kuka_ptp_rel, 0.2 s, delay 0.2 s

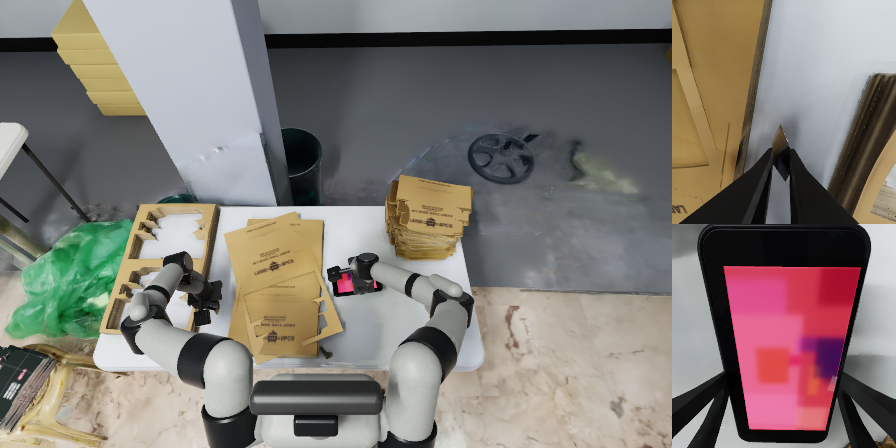R joints -47 26 -74 -80 -13 37 -55, 449 -104 52, 0 1 -100, 99 14 0, 80. L joints -45 51 -60 -60 -86 -64 -6, 359 366 75, -14 -12 -98, -17 98 -10, 13. Camera -81 -35 1260, 53 1 -85, -1 -100 -1

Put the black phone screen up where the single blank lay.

R: GRIP(69.8)
L: PTP_REL {A1 -0.03, A2 -0.10, A3 -0.01, A4 0.07, A5 0.03, A6 0.00, A7 -0.07}
L: GRIP(2.1)
